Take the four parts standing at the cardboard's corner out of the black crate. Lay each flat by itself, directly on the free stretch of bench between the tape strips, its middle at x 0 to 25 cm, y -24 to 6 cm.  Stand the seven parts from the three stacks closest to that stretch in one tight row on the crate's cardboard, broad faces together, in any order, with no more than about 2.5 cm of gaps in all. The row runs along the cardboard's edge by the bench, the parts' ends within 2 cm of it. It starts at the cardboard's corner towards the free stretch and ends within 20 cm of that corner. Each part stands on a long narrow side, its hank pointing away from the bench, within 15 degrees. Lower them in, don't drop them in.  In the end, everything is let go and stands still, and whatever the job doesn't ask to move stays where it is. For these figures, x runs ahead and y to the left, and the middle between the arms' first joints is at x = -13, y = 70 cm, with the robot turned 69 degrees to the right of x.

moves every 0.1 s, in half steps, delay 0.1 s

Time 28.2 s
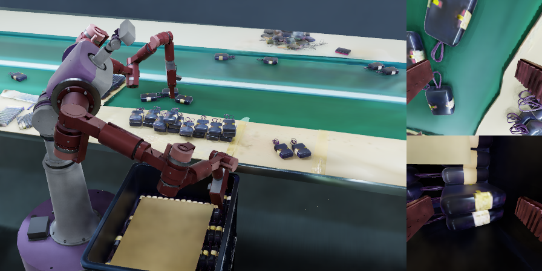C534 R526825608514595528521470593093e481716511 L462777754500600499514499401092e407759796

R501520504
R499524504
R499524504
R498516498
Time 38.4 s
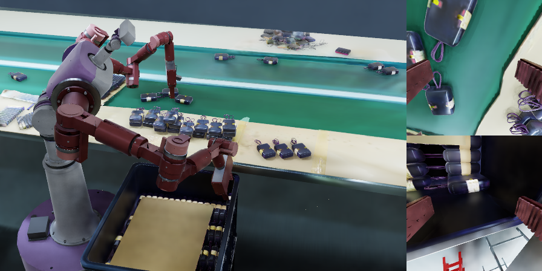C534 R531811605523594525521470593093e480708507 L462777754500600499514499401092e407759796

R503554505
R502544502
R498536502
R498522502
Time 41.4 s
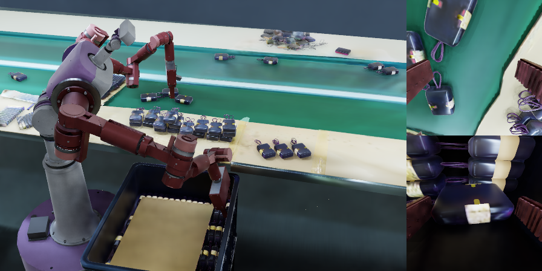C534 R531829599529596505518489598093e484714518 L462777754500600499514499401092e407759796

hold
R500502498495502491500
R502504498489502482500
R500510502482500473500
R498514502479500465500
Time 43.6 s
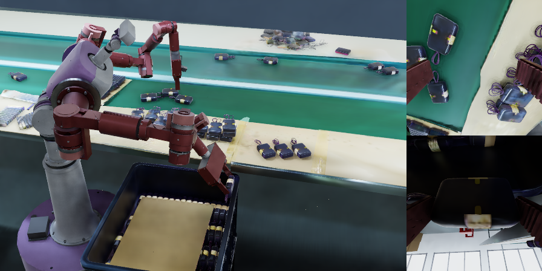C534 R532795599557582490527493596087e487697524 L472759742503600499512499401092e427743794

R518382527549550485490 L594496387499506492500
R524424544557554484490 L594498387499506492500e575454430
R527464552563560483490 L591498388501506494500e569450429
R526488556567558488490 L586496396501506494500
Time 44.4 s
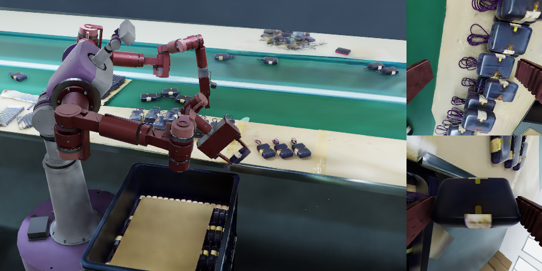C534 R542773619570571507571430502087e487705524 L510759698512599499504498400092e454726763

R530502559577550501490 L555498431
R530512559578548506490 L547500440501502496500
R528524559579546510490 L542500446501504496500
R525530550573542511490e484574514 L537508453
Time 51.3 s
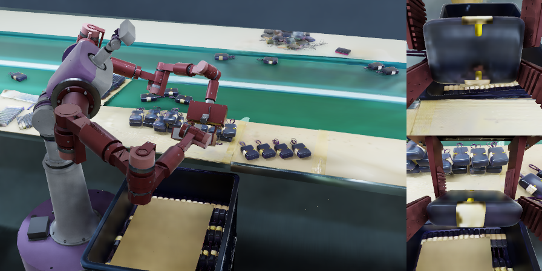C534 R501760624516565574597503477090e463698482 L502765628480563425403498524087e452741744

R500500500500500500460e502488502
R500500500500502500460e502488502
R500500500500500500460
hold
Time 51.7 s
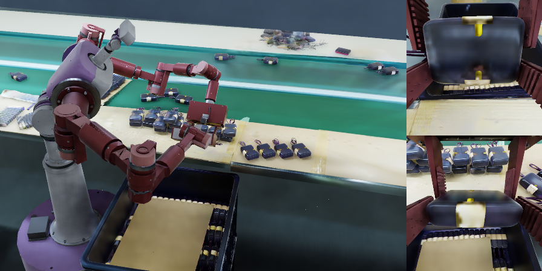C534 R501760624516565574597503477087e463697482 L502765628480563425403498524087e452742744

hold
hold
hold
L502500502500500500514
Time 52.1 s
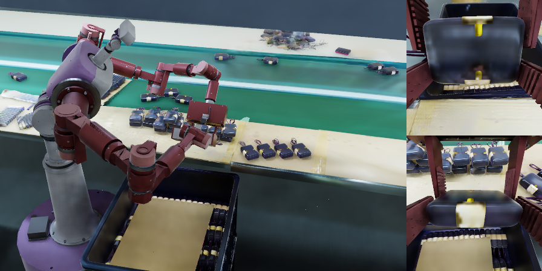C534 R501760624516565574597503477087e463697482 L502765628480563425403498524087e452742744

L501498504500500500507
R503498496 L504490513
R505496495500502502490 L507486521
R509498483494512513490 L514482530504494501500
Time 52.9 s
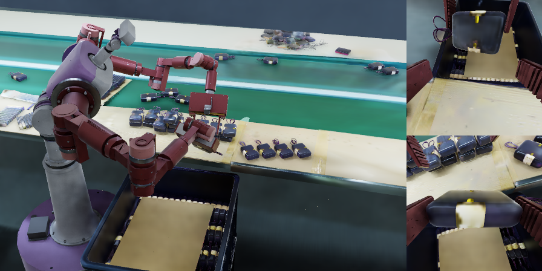C534 R504762617514577562586522454087e465691485 L507760639494569428400497505094e452738753

R516570460467560546490 L561504596534422505500
R514604462466562539490 L557504589533420507500
R512626463464566535490 L551506578532420513500
R511624465463568531490 L546518570530420519500
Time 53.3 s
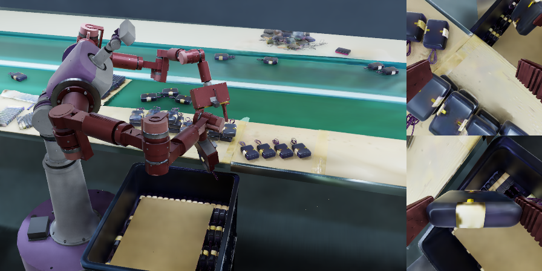C534 R508779609509593535543528414087e475685499 L520761659525585454416496446094e453731762

R509620469464568527490 L541528563527420522500
R505606482467560517490 L532530553522422526500
R501594492470554512490 L526530542516424527500
R498580498481532505490 L519526533509444522500
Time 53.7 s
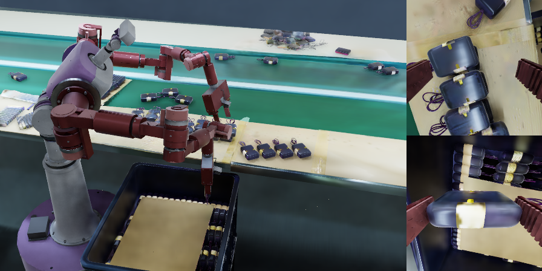C534 R510803602502600506490506401087e485690518 L528768672525596488463498407094e458722752

R496570501491512503490 L516524527506464517500
R498556502496506501490 L513520518503480509500
R500544502 L508516513500494502500
R500528500 L505512509
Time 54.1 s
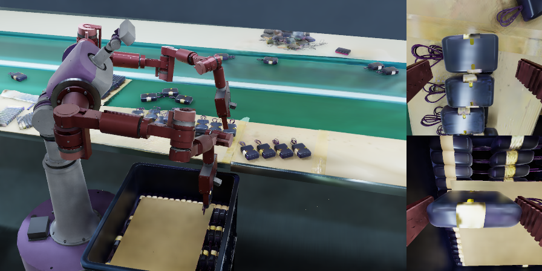C534 R509817602500600498479498402087e488697527 L531772677517599497486499401094e460720745

R498516500 L502508502
R500508500 L500504502
hold
hold
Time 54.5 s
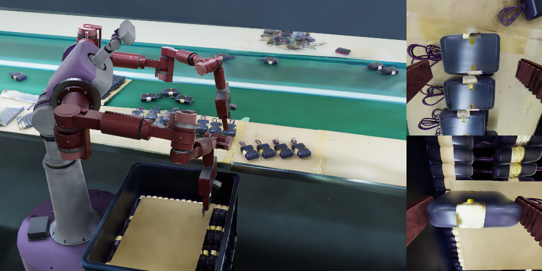C534 R509820602500600498479499402087e488699528 L531774677517599497487499401094e460721745

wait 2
R500502500 L500504502
R502506500500498498490 L497508504500498500500
R502516500 L497516504500496500500
R502522498502498498490 L497524504502496500500
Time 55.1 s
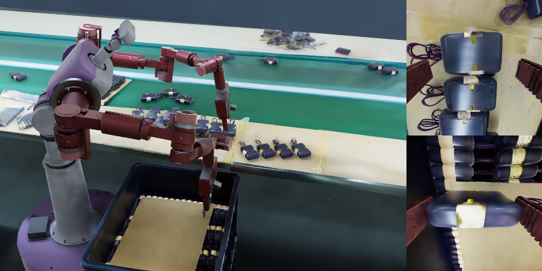C534 R510821602501600499480499402087e488700528 L531775677517599497488499401094e459722745

R502526498 L497528504
R500526498 L498528502
R500526498 L498528500
R504526499 L500528500
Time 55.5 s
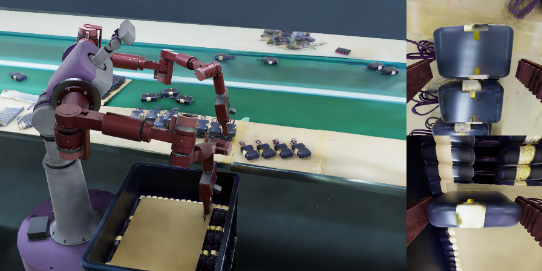C534 R510826602502600500481500402087e488703528 L530781678517599498489500401094e459725745

R504518501 L500520502
R504510501 L498510500
R504504501 L500504500500498500460
L500502500500498500460
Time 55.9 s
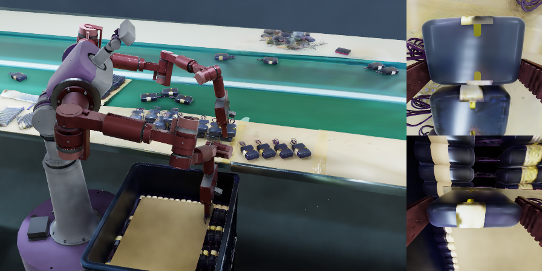C534 R511830602502600500481500402086e488705529 L530784678517599498489500401090e458727746

R500500500500500498514 L500502500500500500460
R500500500500500498506 L500502500500500500460
L500500500500500500460
hold
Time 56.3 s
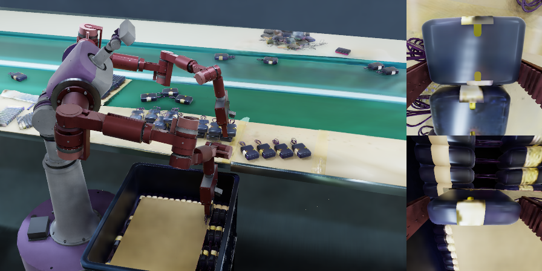C534 R511830602503600500481500402094e488705529 L530784678517599498489500401087e458727746

hold
hold
R502490500 L498494500
R504482501 L498486498
R504448501 L499468496
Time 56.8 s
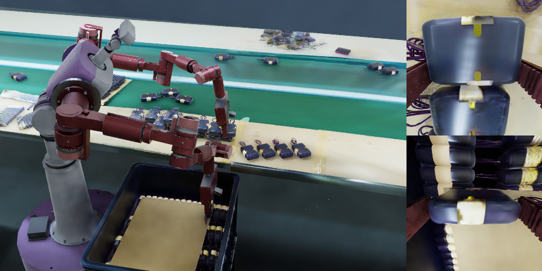C534 R511829602503600500481500402093e488704529 L530784678517599498489500401087e458726746

R502416502 L499454494
R502384502 L492450483499510496490
R496364501500498500500 L486452474498522490490
R487362504509482497500 L473456449493548481490
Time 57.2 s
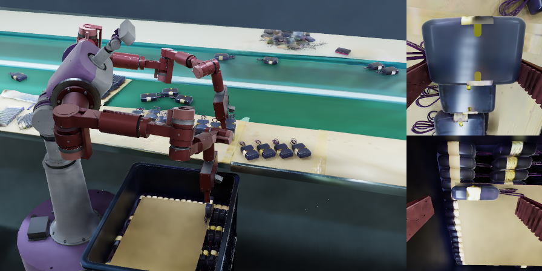C534 R511809603502600499482500402093e487693524 L529775675519598496484499401087e459723746

R477366507519466495500 L463458426490570472490
R473378508528446486500 L456470419484578469490
R470388510535430479500 L450482416478582470490
R474400514538426473500 L450494416473584476490
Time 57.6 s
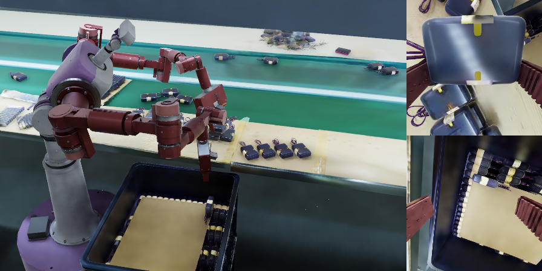C534 R505782605506598518517516403093e479681508 L520767659531591473435500424087e456727754

R474410522539426467500 L450500416470584481490
R474424526536430459500 L448500413468582487490
R476438529535434455500 L446498411465582493490
R488452528532438450500 L453498424466572499490e496538447
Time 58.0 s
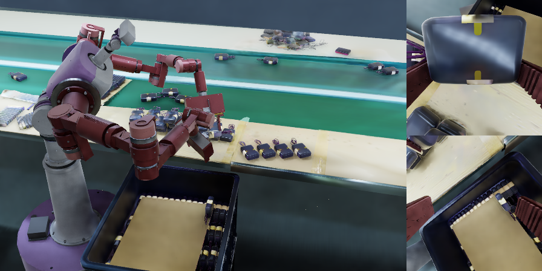C534 R499763611512586550573527437093e466683487 L509766640513577437402501481087e451737758

R496460526532442446500 L457498433471564504490e505524426
R501474520525458457500 L472496457483540504490
R504488515517474470500 L487492478491518505490
R503496509509486483500 L495494491496508501490
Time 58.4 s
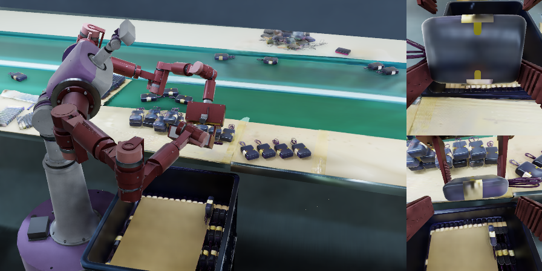C534 R498756616515568572597504475093e457691477 L502765628484564425402500521087e452742747

hold
Re500486502
Re500486502
hold
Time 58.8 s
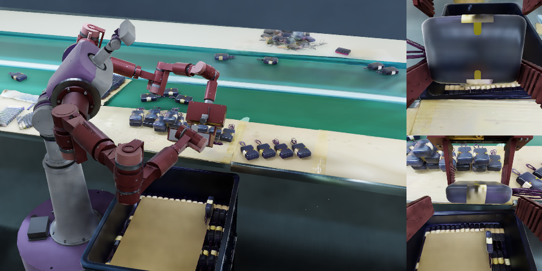C534 R498756617515565574598501479093e456692476 L502765628482563425403500523087e452742746

hold
hold
hold
hold
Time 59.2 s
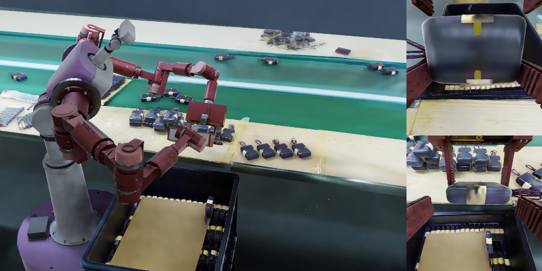C534 R498756617515565575598501479093e456692476 L502765628482563425403499523087e452742746

hold
hold
R502502502
R503504507
R506510511500502502500
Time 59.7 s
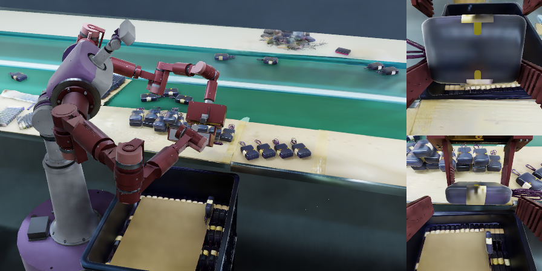C534 R498756617515565575598501479093e456691476 L502765628482563425403499523087e452742746

R510514516
R508516517
R505516519
R503516519e519490519
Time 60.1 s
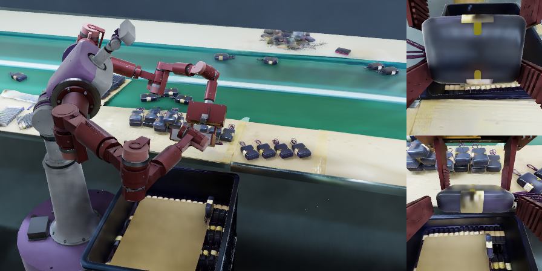C534 R500758620515565574598502478093e460692479 L502765628482563425403499523087e452742746

R502516516e517488519
R502510512
R501506506
R500502502500500500460
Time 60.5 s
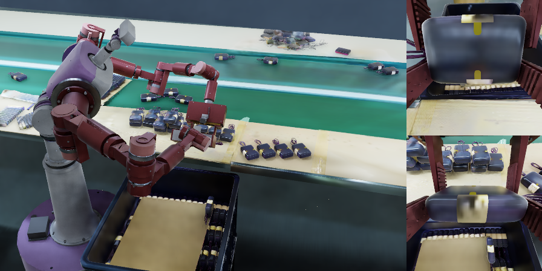C534 R500761623515565574598502478093e463691482 L502765628482563425403499523087e452742746

R500500502500500500460
R500500500500500500460
R500502500500502502460
R502500500500502500460
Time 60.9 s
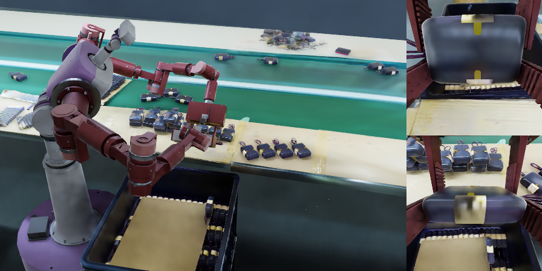C534 R501761624516565574598502478087e463691483 L502765628482563425403500523087e452742746

hold
hold
hold
L502500502500500500514
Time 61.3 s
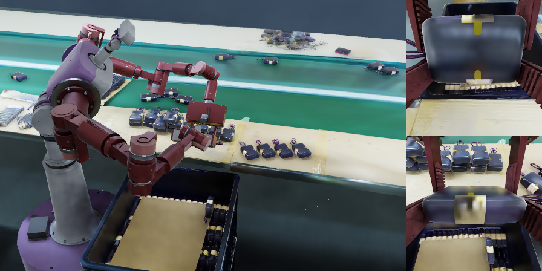C534 R501761624516565574598502478087e463691483 L502765628482564425403500523087e452742746

L503500505500500500507
R500500498 L504492515
R503496494500500500490 L505486523
R500498484494508513490 L511482532502496498500
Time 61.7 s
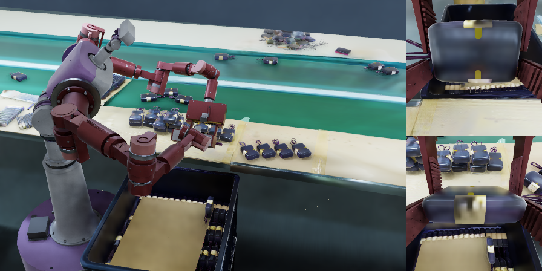C534 R501762624516565574597502477087e463690483 L502764629482563424403499523094e452741747

R498502475488518525490 L514480539504490499500
R500504470481534536490 L517488561514468498500
R501508466475548547490 L520496582525446498500
R501538466471554546490e531436553 L524500597531432498500
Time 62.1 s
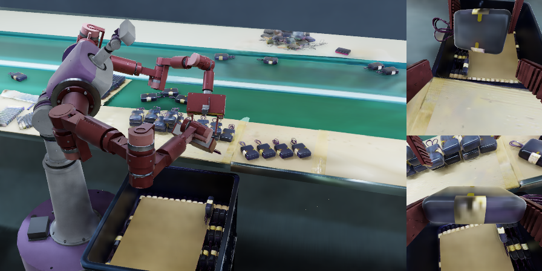C534 R501762617513577563587522455087e465684486 L505760640496569428400497503094e451739757

R503568464469560546490e541450567 L525504603534424503500
R500602462468562540490 L522506596533422509500
R497626465466564535490 L522506586532422513500e517466494
R497626469465566531490 L521518578530422519500e523472467
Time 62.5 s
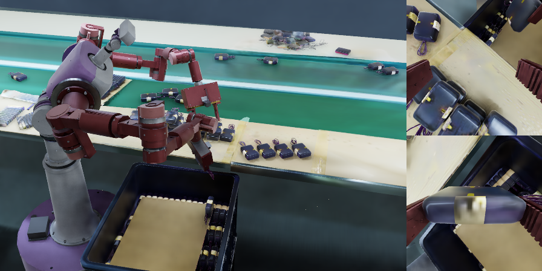C534 R501779609509592537544529415087e473675500 L510762661527585455417497445094e450732768

R496620471466568527490 L514530569527422524500
R497604481469560518490 L510532558522424528500
R497592491470552512490 L507530548516426529500
R496578499481532507490 L505530537509446522500
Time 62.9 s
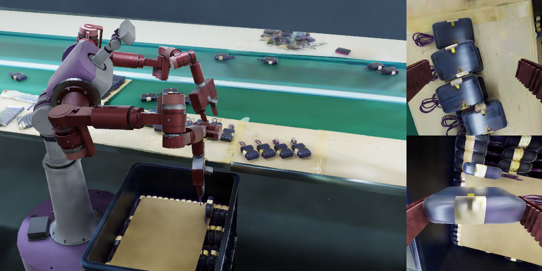C534 R501804604503600509492509401087e484680520 L513768675525596489465498406094e455727760

R496568501491512503490 L504528529506466515500
R498554500 L505520521503482509500
R498544500 L506516515
R498528500 L505510509
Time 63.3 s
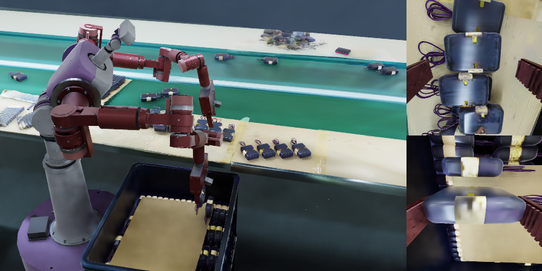C534 R501817603502600501481502402087e488687530 L514773680517598497488499401094e456727756

R498516500 L501506504
R500508500 L500504502
hold
hold
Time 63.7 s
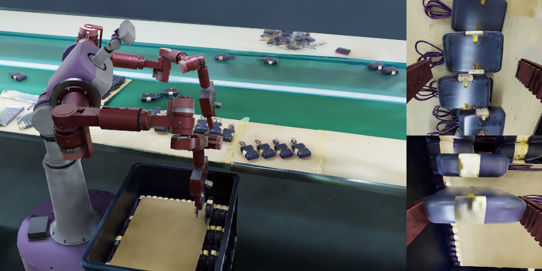C534 R501820603502600501481502402087e489690531 L514774681517599497488499401094e456727756

hold
R502504500 L500502502
R504506499 L500506502
R506516499498502498490 L500516502
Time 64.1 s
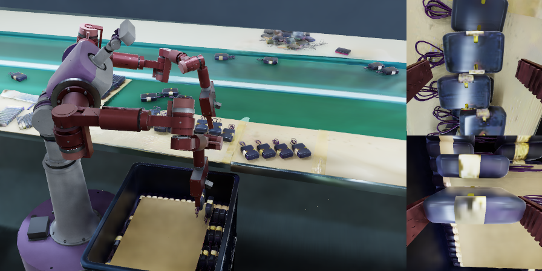C534 R501821603502600501481502402087e489690531 L514774681517599497488499401094e456728756

R508524499497502495490 L498526500
R504526499 L498528500
R502526500 L500528502
R502526500 L500528502
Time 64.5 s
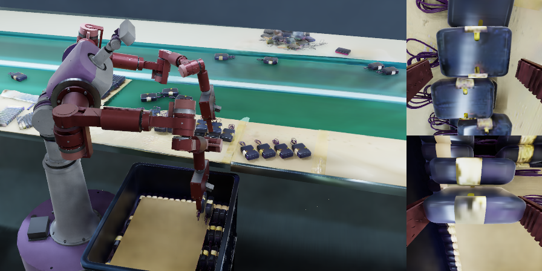C534 R502826603504600500480501402087e489693534 L514779681517599497488499401094e455730757

R502526498 L500526500
R502518498 L500518500
R502512498 L500510500
R502506500 L500504500500500500460
